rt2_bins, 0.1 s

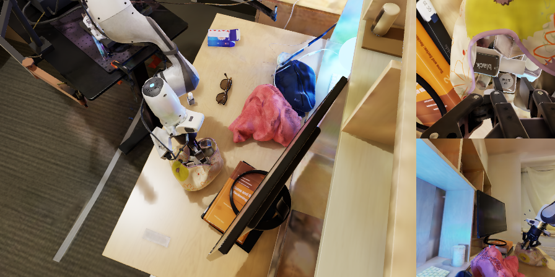R 740 -212 88, 45 6 -89, -84 36 -40, 27. Camera 1074 -530 1138, -31 33 -89, 74 67 -1

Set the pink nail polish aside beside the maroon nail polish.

0 128 128 128 128 128 128 173
